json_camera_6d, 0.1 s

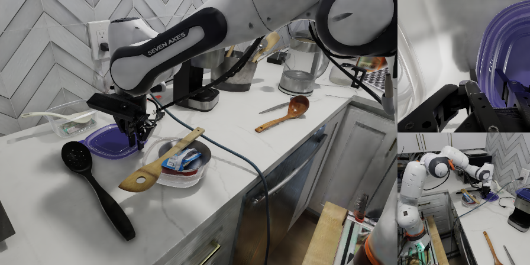R -185 34 777, -6 84 53, -89 -29 35, 27. Camera 468, 6 -85 -53
{"arm": {"position": [-0.185, 0.034, 0.777], "rotation": [-0.453, 0.453, -0.768, -0.890, -0.288, 0.354], "gripper": 0.027}}

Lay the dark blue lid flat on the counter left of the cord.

{"arm": {"position": [-0.184, 0.033, 0.776], "rotation": [-0.452, 0.450, -0.770, -0.890, -0.283, 0.357], "gripper": 0.034}}
